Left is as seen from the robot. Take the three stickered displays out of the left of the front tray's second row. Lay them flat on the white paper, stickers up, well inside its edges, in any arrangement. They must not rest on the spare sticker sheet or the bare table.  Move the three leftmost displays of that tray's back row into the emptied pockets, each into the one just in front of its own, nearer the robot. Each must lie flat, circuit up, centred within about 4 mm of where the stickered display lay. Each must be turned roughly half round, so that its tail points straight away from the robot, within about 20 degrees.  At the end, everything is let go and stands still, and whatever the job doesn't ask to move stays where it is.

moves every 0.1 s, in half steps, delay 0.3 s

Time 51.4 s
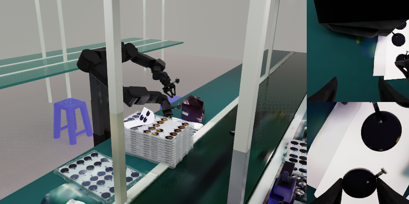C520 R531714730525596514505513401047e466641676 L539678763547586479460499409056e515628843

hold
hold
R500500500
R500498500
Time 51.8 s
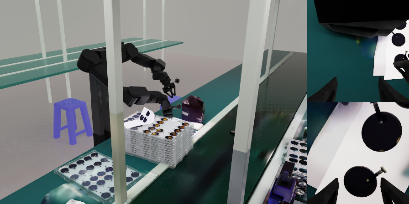C520 R531714730525596514505513401055e466641676 L539678763547586479460499409056e515628843

R500494500
R500490500
R501482502
R501474502
R503468501
R502464503
R504440495502498499494
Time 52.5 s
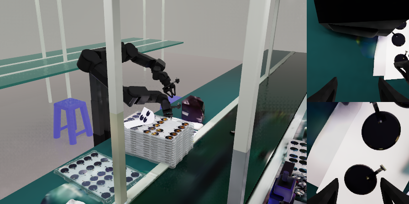C520 R531711730524596514505513401055e467639676 L539678763547586479460499409056e515628843

R505418487502498499494
R515408451e495460446
R516416427499500496500e486460437
R518428408497504495500
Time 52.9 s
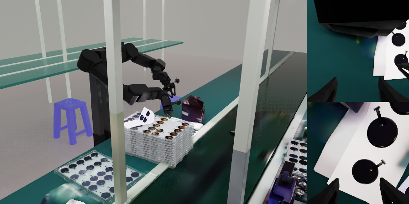C520 R532699729524596514506513401050e467634671 L539678763547586479460499409056e515628843

R518428406
R521428409498500497500
R518436406496502498500
R513450412
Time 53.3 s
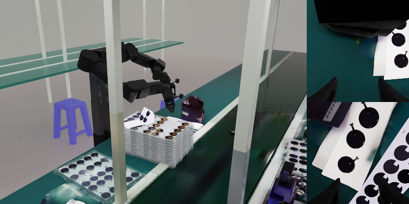C520 R535686715526596511506510401050e466626662 L539678763547586479460499409056e515628843

R511458423499502498500
R508466427
R508470422497504499500
R510472411497506499500
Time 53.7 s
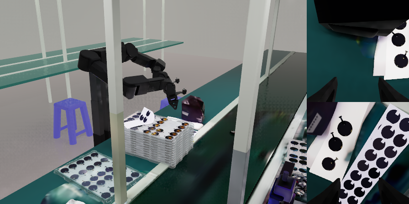C520 R538675699528596510508508401050e462617652 L539678763547586479460499409056e515628843

R509476410498506501500
R508478408500508500500
R507480411499508498500
R504482410497508499500
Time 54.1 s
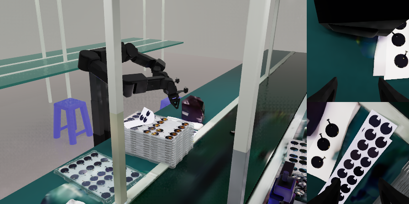C520 R540671687528596508509506401050e459612647 L539678763547586479460499409056e515628843

R504484410498506501500
R504484410
R504486406499508498500
R502490402499508498500
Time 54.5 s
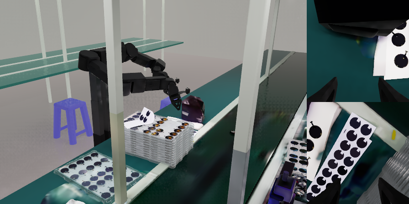C520 R541668672529596506509504400050e455609642 L539678763547586479460499409056e515628843

R500492403499508498500
R501490405499510498500
R499490406499508498500
R501490405499508498500
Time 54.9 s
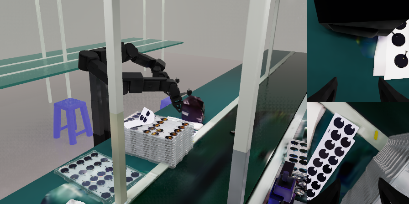C520 R542667659529596505509502400050e453606639 L539678763547586479460499409056e515628843

R500492403500508500500
R499494402500508500500
R498496405499510498500
R497498417499510498500e501500502
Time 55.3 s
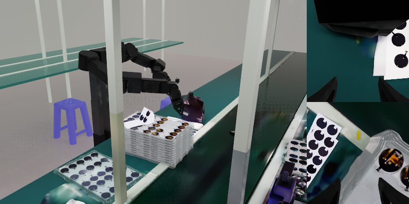C520 R542666644529596503510501400050e451604638 L539678763547586479460499409056e515628843

R499498441500506500500e502502503
R500508457502506499500
R500518468
R502520482
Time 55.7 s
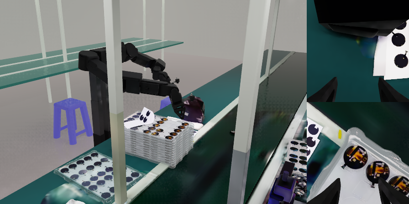C520 R542665629531595502507500400050e452603638 L539678763547586479460499409056e515628843

R499522484
R497520488
R497518492
R499520498
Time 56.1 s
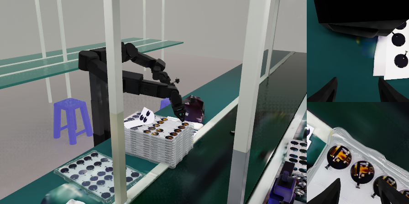C520 R542667624532595501505500400050e453604639 L539678763547586479460499409056e515628843

R499520503
R498520504
R499522503
R499518503
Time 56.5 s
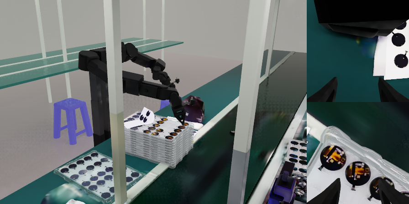C520 R542669623532595502505500400050e454605640 L539678763547586479460499409056e515628843

R498514501
R498508501
R498508501
R498506501
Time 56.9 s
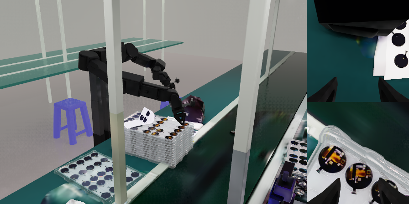C520 R542671623532595502505500400050e454605641 L539678763547586479460499409056e515628843

R499506503
R499506503
R498506501
hold
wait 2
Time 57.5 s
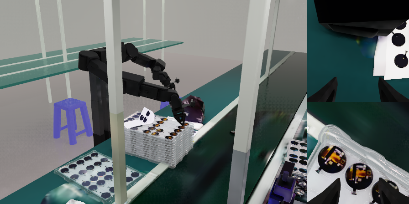C520 R542672623531595502505500400050e454606641 L539678763547586479460499409056e515628843

hold
R500502500
R500506500
R500510500
R498514501
R499514503
R501512502
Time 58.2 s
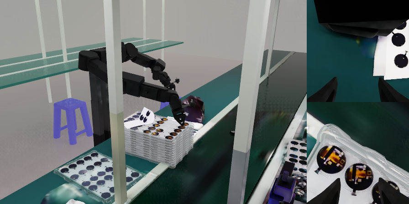C520 R542672623531595501505500400050e454606641 L539678763547586479460499409056e515628843

R501510502
R500508500
R498508501
R500508500
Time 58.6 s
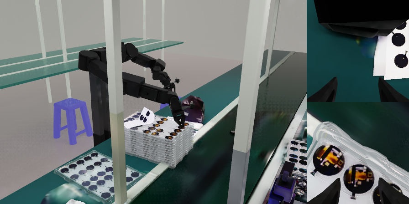C520 R542675623531595502505500400050e455607642 L539678763547586479460499409056e515628843

R501508502
R501508502
R499510503
R499508503
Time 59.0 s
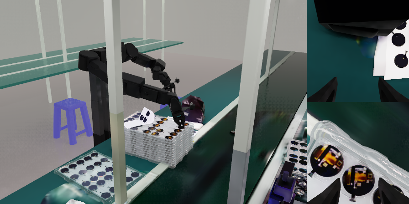C520 R542676623531595501505500400050e455608642 L539678763547586479460499409056e515628843

R501504502
R501502502
hold
hold
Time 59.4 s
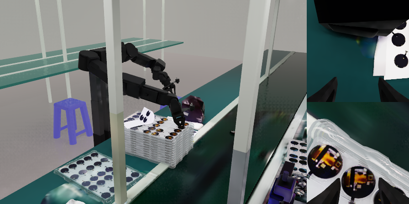C520 R542677623531595502505500400050e456608643 L539678763547586479460499409056e515628843

R502500503
hold
R502500503
R502498506
R504500507
R504500507
R503502505
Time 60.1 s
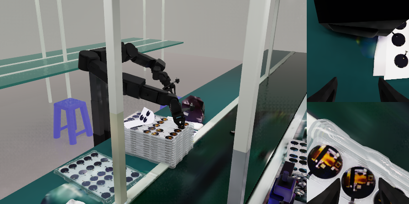C520 R542677623531595501504500400050e456608643 L539678763547586479460499409056e515628843

R501504502
R498502497500502500488
R498504497500502500488
R497502499500500500493
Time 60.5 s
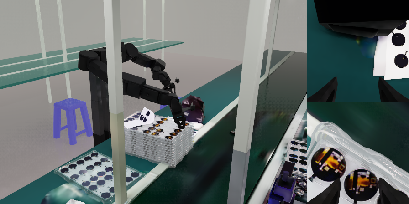C520 R543677624531595502505500400050e457608643 L539678763547586479460499409056e515628843

R497502499500500500494
R497504499500500500494
R497502499500500500504
R497502499
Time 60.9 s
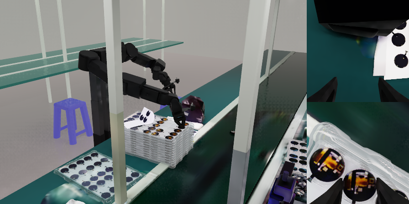C520 R543677623531595501504500400044e457608643 L539678763547586479460499409056e515628843

R499502503
R501502504
R499502503
R499502503
R499502503
R499502503
R501496504
R499488503
R501480504
R502470506
R501458502
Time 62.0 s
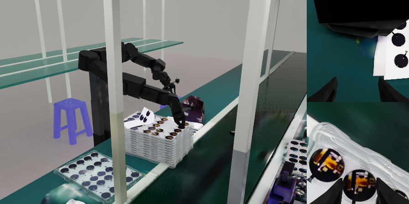C520 R542677624531595501504499400044e456608643 L539678763547586479460499409056e515628843

R498450497
R491452494497488499500
R489454495494476502500
R482460502491474504500
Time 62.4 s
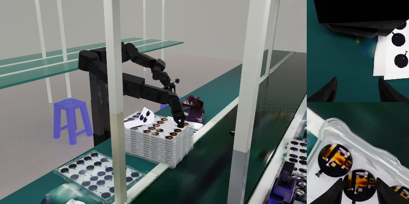C520 R541676626529596501507499400044e454607641 L539678763547586479460499409056e515628843

R470468506490474507500
R453474512490470507500
R446474517490470507500
R467476512494480502500
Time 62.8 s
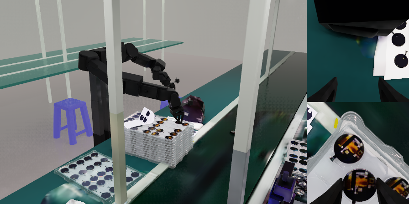C520 R536671630524597504526497403044e450605637 L539678763547586479460499409056e515628843

R477476513494484499500e472494480
R471478515494482502500
R468478514498484501500
R476482504498490501500
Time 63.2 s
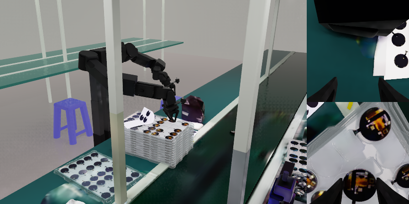C520 R528671634518598501542494409044e444604632 L539678763547586479460499409056e515628843

R491484497492466503500
R500484493489442505500
R509482474486434507500
R518474480486424505500
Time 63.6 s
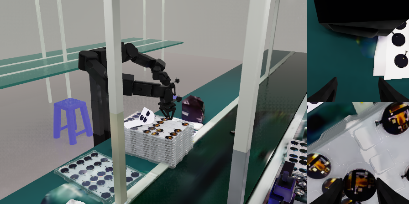C520 R521670639515599504561494421044e442603631 L539678763547586479460499409056e515628843

R520476484489422505500
R515476487493422504500
R521470505502420506500
R513466508491402508500e549398559
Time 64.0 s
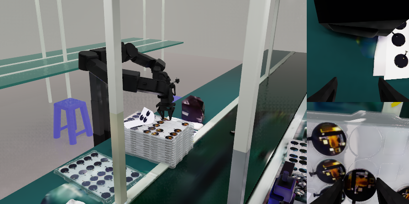C520 R519672634506600498596494471044e451596638 L539678763547586479460499409056e515628843

R501474504485394513500e534418547
R488486501487404516500
R494496499496422512500
R498492497495432511500e497492499
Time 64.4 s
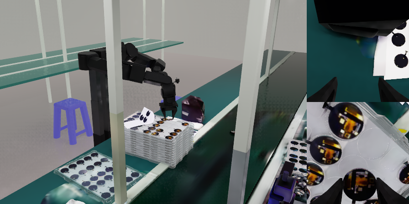C520 R522668634502600502594498535044e459586645 L539678763547586479460499409056e515628843

R504484499501450509500e496504493
R504488509516470509500
R502500492511474509500
R505502479507478507500
